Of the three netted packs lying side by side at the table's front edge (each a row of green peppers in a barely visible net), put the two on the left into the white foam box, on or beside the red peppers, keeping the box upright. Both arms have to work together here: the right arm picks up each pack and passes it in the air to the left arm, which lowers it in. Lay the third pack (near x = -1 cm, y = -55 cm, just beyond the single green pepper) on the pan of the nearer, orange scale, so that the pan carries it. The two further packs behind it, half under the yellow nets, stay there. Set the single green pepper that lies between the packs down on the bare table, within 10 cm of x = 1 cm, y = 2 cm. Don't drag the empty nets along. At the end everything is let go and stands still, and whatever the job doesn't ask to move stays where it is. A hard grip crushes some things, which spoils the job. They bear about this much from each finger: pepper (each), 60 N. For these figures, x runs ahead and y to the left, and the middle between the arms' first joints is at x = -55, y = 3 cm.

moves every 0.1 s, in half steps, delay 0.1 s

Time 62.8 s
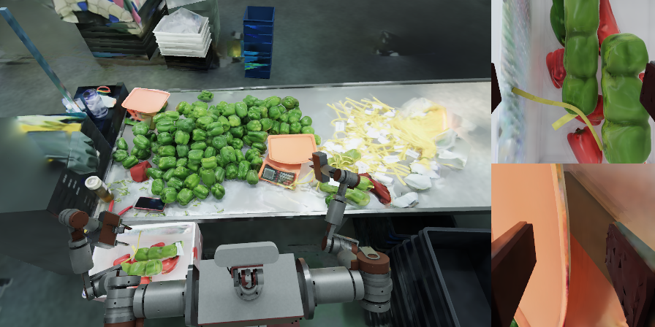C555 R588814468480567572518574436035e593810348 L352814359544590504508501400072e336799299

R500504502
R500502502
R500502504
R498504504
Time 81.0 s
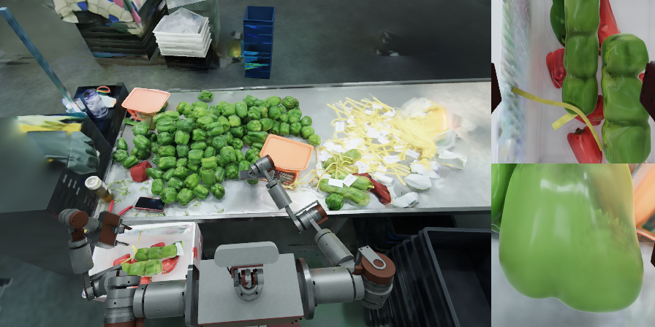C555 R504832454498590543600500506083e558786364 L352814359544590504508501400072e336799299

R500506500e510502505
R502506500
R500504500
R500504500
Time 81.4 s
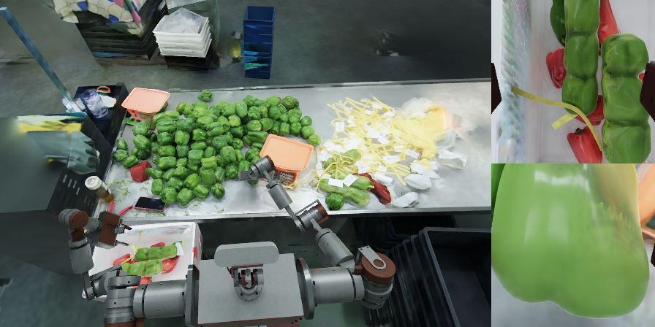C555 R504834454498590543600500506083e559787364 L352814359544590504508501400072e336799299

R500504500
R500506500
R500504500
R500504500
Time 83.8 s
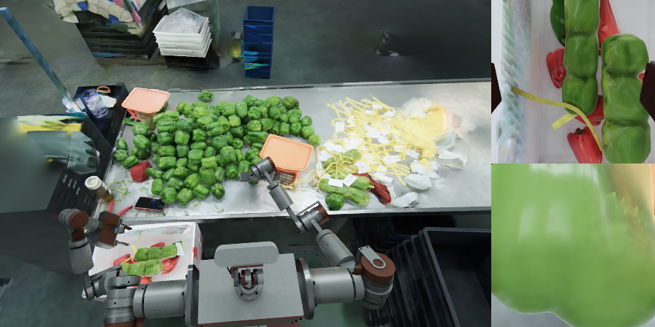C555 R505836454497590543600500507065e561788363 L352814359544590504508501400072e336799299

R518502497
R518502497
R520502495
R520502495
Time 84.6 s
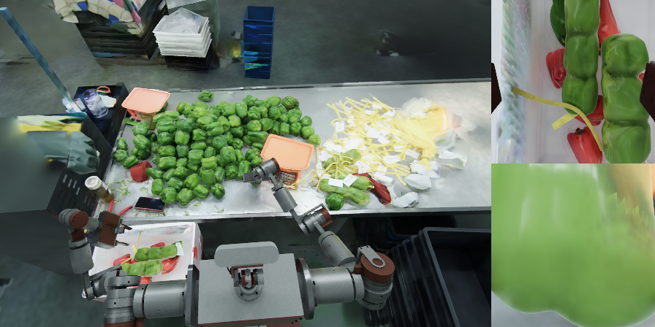C555 R508834452495590543600502509065e565792362 L352814359544590504508501400072e336799299

R516502499
R516502499
R516504499
R514504499
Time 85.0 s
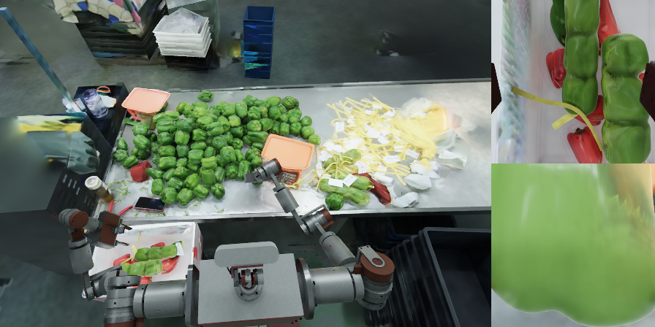C555 R510834452495590543600502509064e566793362 L352814359544590504508501400072e336799299

R514502499
R514502499
R514504499
R512502501
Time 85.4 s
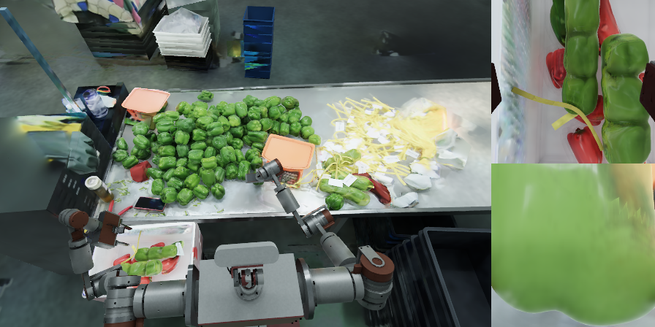C555 R512835451495590543600501509064e567794362 L352814359544590504508501400072e336799299

R510502501e514500505
R512502501e514500505
R512502501
R510502501
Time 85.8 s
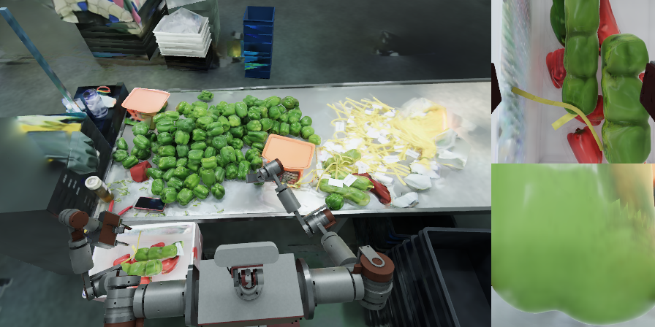C555 R513835451495590543600502509064e569794362 L352814359544590504508501400072e336799299

R510502501
R512502501
R512502499
R510502499
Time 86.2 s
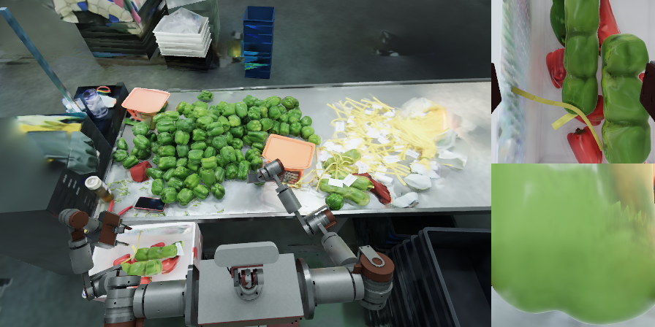C555 R514835451495590543600501509064e570795362 L352814359544590504508501400072e336799299

R512502501
R512502501
R510502501
R506502500
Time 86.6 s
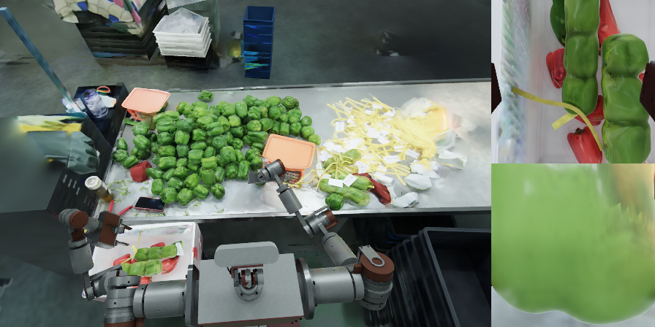C555 R515835451495590543600501509064e570795362 L352814359544590504508501400072e336799299

R506502500
R508502503
R508502503
R506502500
R506502500
R506502500
R506502500
R508502503
R506502502
R506502500
R508502501
R500502504500510500490
R493500510500518500490
R493500512500522500490
R493500512500522498490
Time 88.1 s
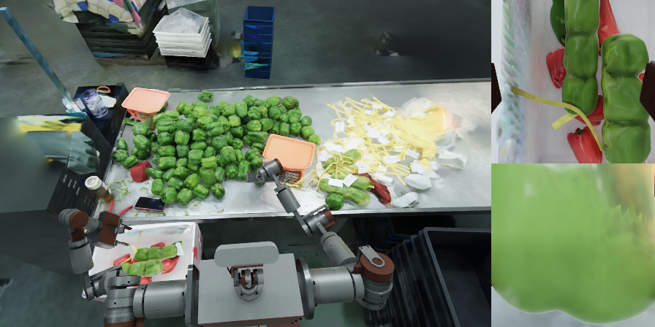C555 R514835451498590543600502500064e567793362 L352814359544590504508501400072e336799299

R497500514500522498490
R501500514500524500490
R503500514500524500490
R505500514500524498490
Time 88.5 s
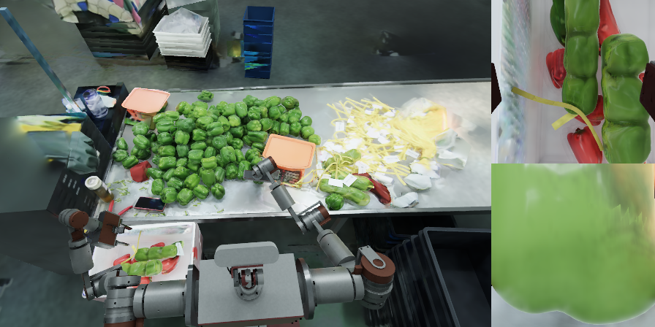C555 R512835454505591542599502483064e562789364 L352814359544590504508501400072e336799299

R512498507500516498490
R516498499500508498490
R521500493
R519502491
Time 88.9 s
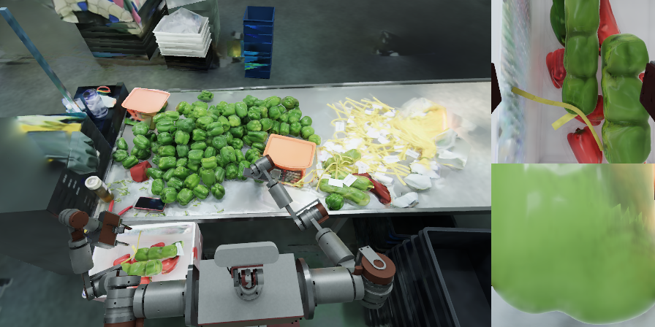C555 R514835455509591541597502474064e560786365 L352814359544590504508501400072e336799299

R515504493
R514502495
R515502493
R515502493
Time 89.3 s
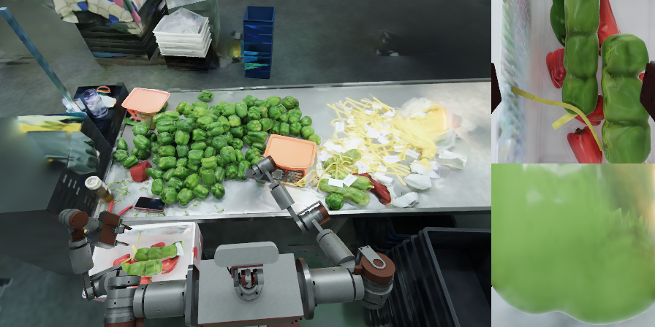C555 R516835454510590542597502474064e562788364 L352814359544590504508501400072e336799299

R514502495
R514502495
R512502495
R510502497
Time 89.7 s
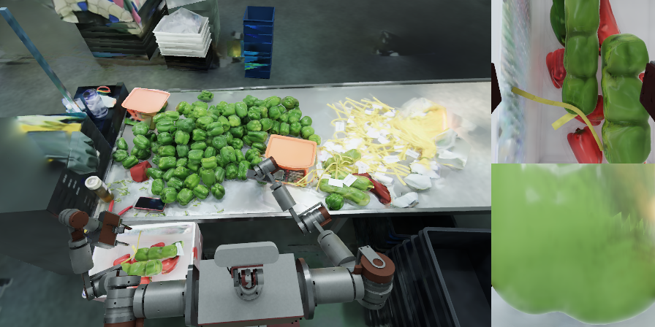C555 R518835452510590542597502474064e563790363 L352814359544590504508501400072e336799299

R510502497
R512502497
R510502497
R508502497
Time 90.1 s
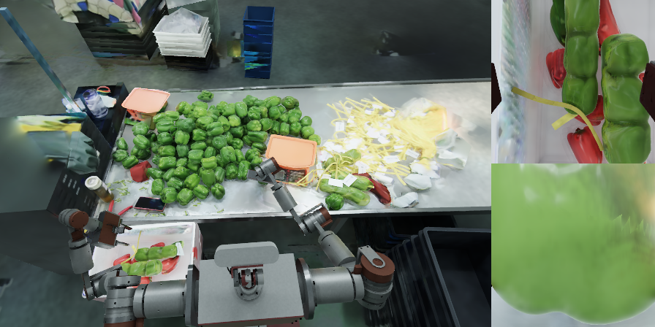C555 R519835452510590542597502474064e564791363 L352814359544590504508501400072e336799299

R510502497
R510500497
R508500497
R506502498
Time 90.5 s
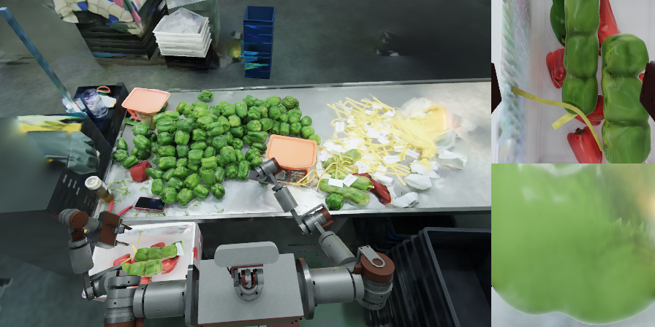C555 R520835451510590542597501474064e565792362 L352814359544590504508501400072e336799299

R506502498
R508502497
R508502497e514504503
R508502497e514502505
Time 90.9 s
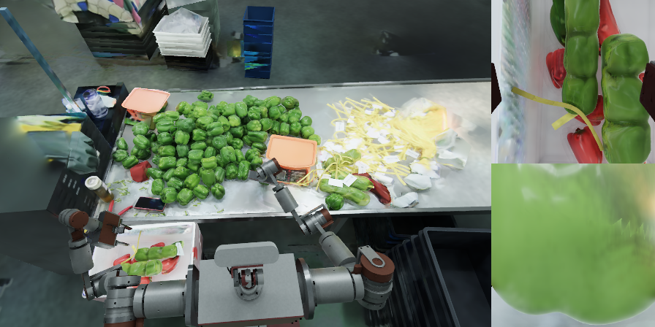C555 R521835451510590542597501474064e566793362 L352814359544590504508501400072e336799299

R510500497
R508500499
R506502498
R506502498
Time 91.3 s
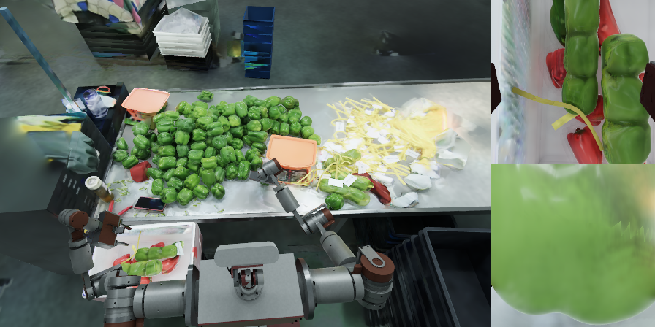C555 R522835450510590542597501474064e567793363 L352814359544590504508501400072e336799299

R504500500
hold
R504502500
R504502498
R504500500
R504502500
R504502500
R504500500
R504500500
R504502500
R504502500
R504502498
R500502504
R495500510
R501500512500498500490
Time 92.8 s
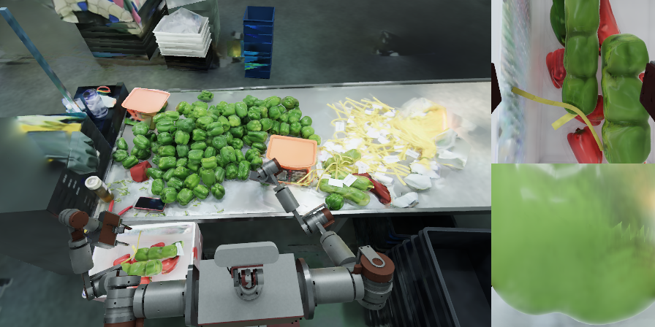C555 R522835450510591541596501474064e567793363 L352814359544590504508501400072e336799299

R509500513502494500490
R512500503
R515500493
R510500495
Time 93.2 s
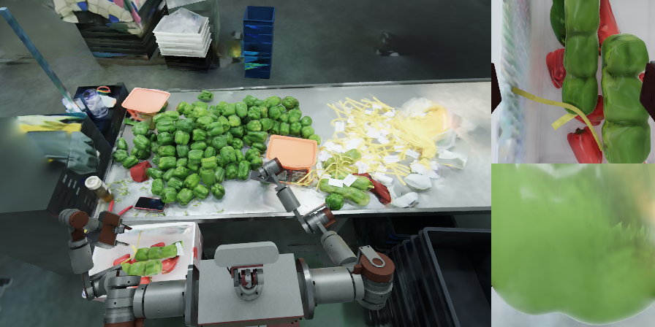C555 R523835451509590542597502477064e569793363 L352814359544590504508501400072e336799299

R510502495
R513502493
R511502493
R511502493
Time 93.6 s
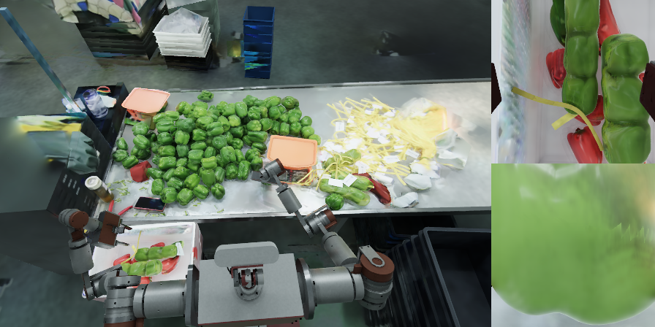C555 R524835450509590543597502477064e570795362 L352814359544590504508501400072e336799299

R513502493
R510502495
R508502495
R508500495
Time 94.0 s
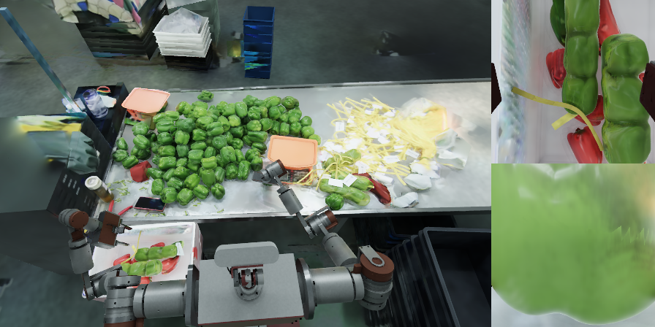C555 R525835449509590543597502477064e571796361 L352814359544590504508501400072e336799299

R508502495
R508502495
R508500497
R508502497
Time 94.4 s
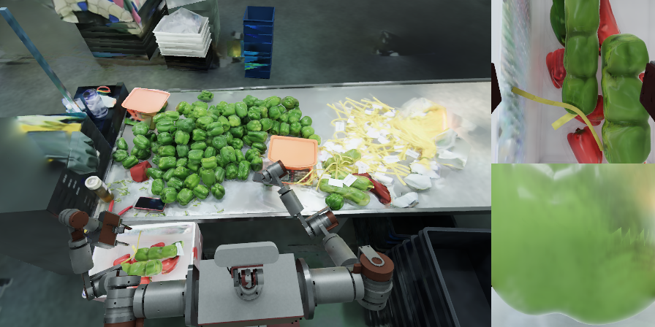C555 R526835448509590543597502477064e572797361 L352814359544590504508501400072e336799299

R506502496
R506502498
R506502496
R508500497
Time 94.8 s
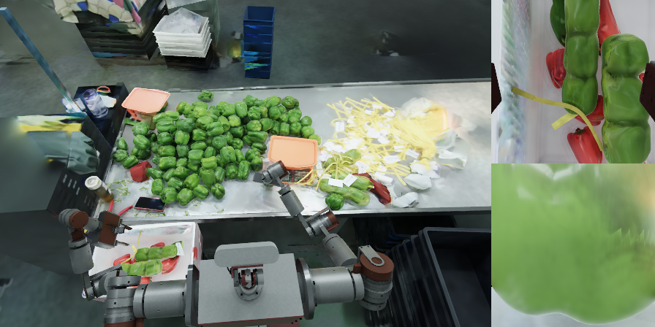C555 R527835448508590543597502477064e572797361 L352814359544590504508501400072e336799299

R508502497
R506502496
R508502497
R508502497
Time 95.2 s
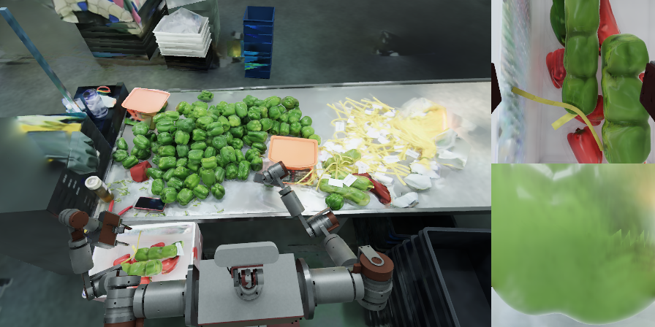C555 R527835447508590543597502478064e573798360 L352814359544590504508501400072e336799299

R508502497
R506500496
R504502498
R504502500
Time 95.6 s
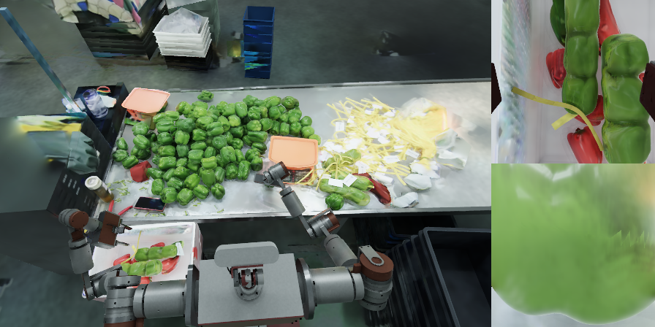C555 R528835446508590543597502478064e573798360 L352814359544590504508501400072e336799299

R504500500
R504502500
R506502500
R504502498
R504502498
R506500500
R504500500
R504502500
R504502500
R504500500
R496500504
R484498505
R479498509
R477498510500498500490
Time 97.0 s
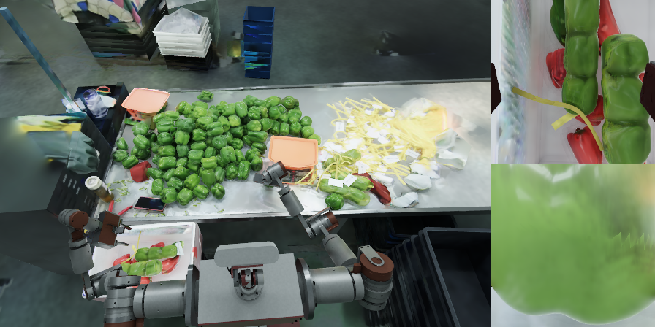C555 R527836447510590542597500475064e572797361 L352814359544590504508501400072e336799299

R479498515500494500490
R481498519500494500490
R481498519500494500490
R481500519500492500490
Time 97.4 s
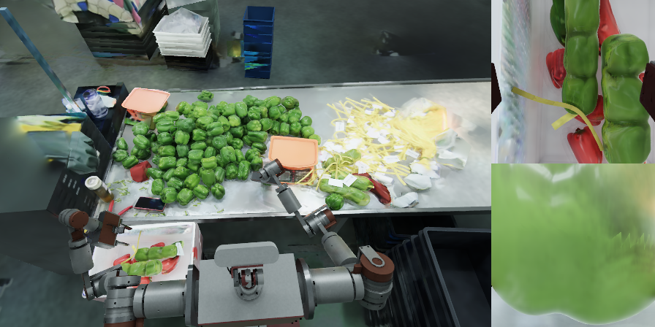C555 R524835450509590542598500478064e569794363 L352814359544590504508501400072e336799299

R483500519500492500490
R483500519500492500490
R486500521500494500490
R488502523
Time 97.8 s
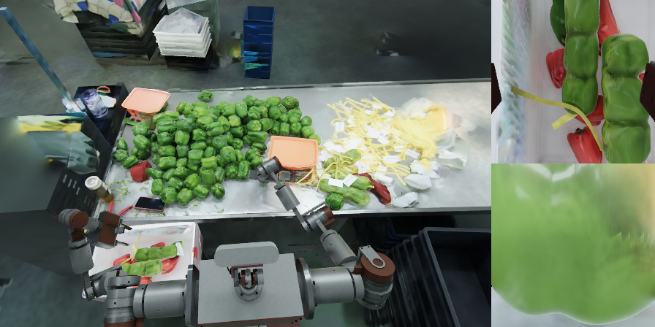C555 R520836454507590542599500484064e567791365 L352814359544590504508501400072e336799299

R495504520
R497504514
R499502510
R499500508
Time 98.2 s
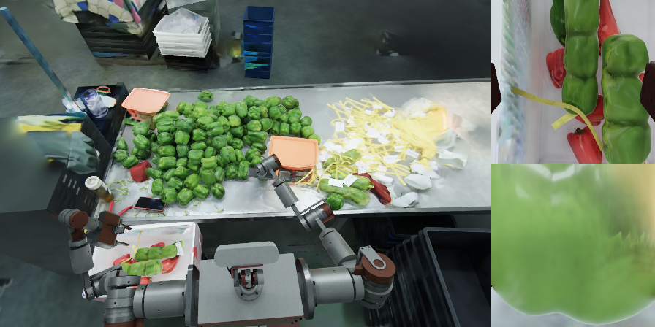C555 R519836458507590543599500485064e566788366 L352814359544590504508501400072e336799299

R500500504500498500521
R500500500500498500521
R500502500500500500513
hold
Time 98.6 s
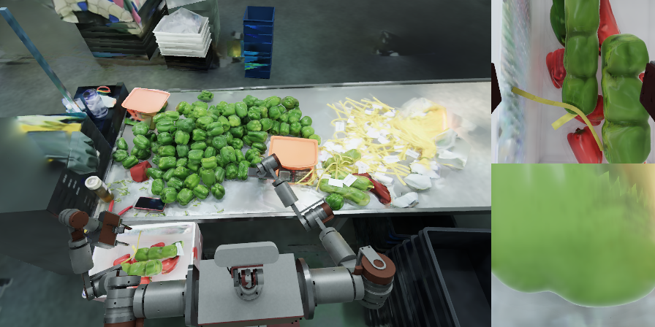C555 R519836459506590542599500486084e566787367 L352814359544590504508501400072e336799299

hold
hold
R500488498
R500478498
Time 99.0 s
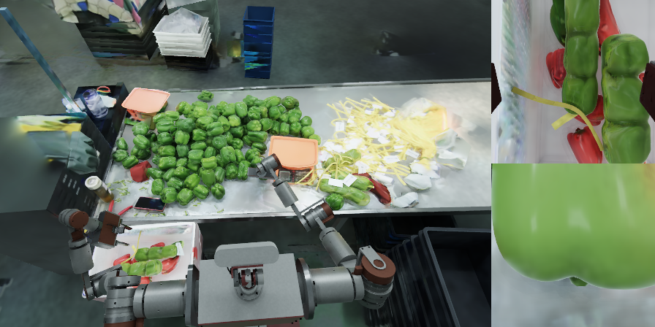C555 R519836459506590542599500486084e566787367 L352814359544590504508501400072e336799299

R500474498
R500474498
R500474498
R500474498
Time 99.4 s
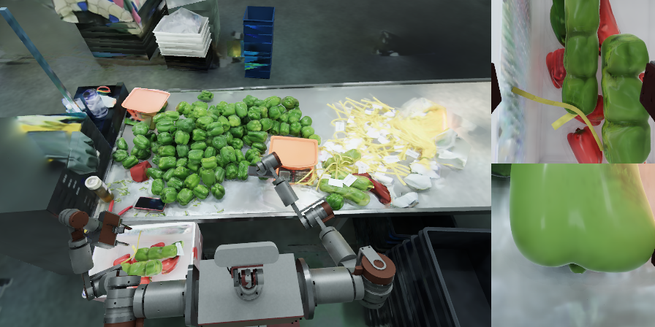C555 R519831458507590542599500485084e566786368 L352814359544590504508501400072e336799299

R498476498
R496476496
R493476491
R491478491
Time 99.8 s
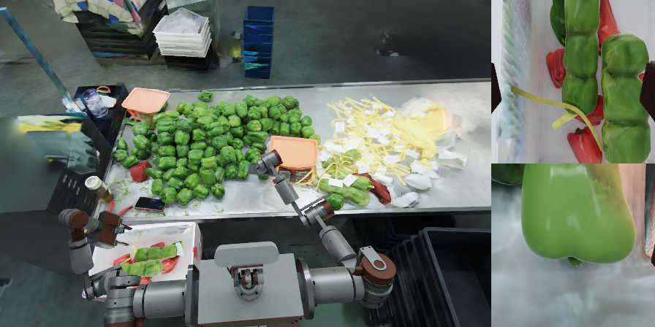C555 R519826457507590542599500485084e565785368 L352814359544590504508501400072e336799299

R489480489e482498493
R487482487e481500491
R485484487
R485482487
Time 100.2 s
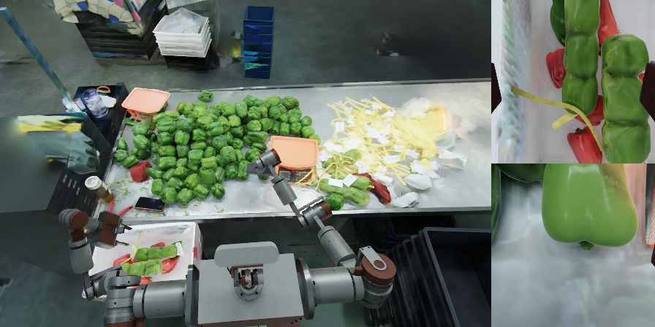C555 R516822455506590542599500486084e563784368 L352814359544590504508501400072e336799299

R485482487
R485482487
R492490493
R496496498
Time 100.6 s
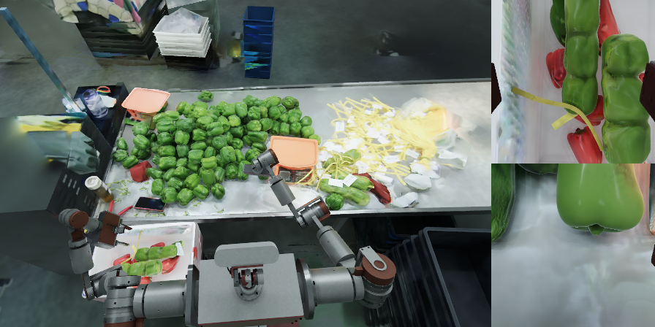C555 R513818452506591542599500486084e561783367 L352814359544590504508501400072e336799299

hold
hold
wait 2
R490502497500492500460
R478506494502486500460
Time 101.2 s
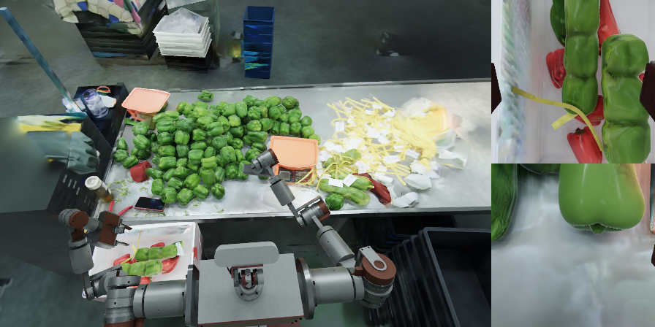C555 R513818452506590542599500487074e560783367 L352814359544590504508501400072e336799299

R474504494502484500460
R474506492502484500460
R474506492502484500471
R474506492502484500489
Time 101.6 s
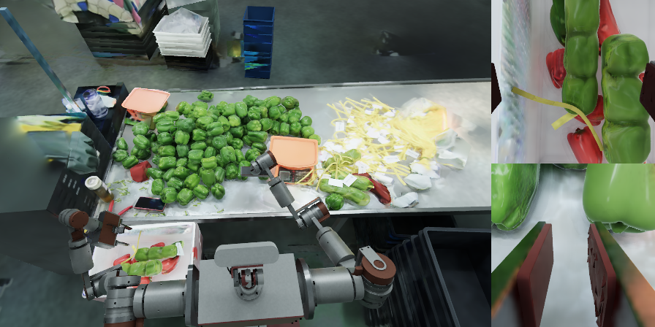C555 R508819451501590544600500498012e560785366 L352814359544590504508501400072e336799299

R474504492502484500500
R474506492502484500500
R474506492502484500500
R474506492502484500500
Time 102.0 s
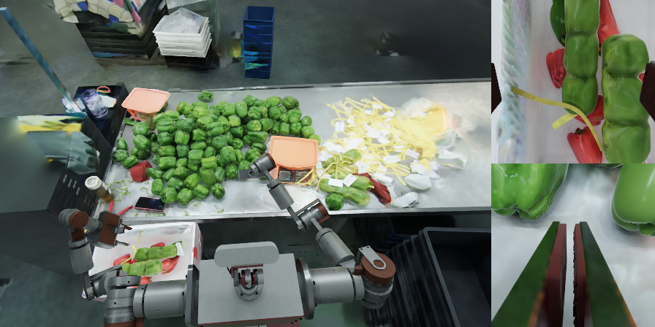C555 R502820449496589545599500510003e560786365 L352814359544590504508501400072e336799299

R474504494502484500500
R474506494502482500500
R474508496502484500500
R476508498502484502500
